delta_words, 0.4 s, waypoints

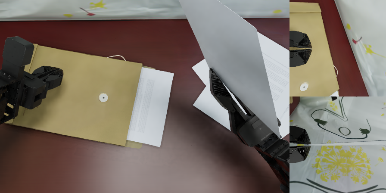R 142 643 261, -61 -28 75, 80 -19 58, 2. L -221 814 330, 33 74 59, 88 -1 -47, 0. Camera 890, 0 95 31, 100 0 0

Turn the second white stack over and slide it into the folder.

R right 31 up 3 away 6 tipaway 27 cw 14 tipright 39 close 2 L left 111 down 4 near 7 tipaway 1 ccw 6 tipleft 1
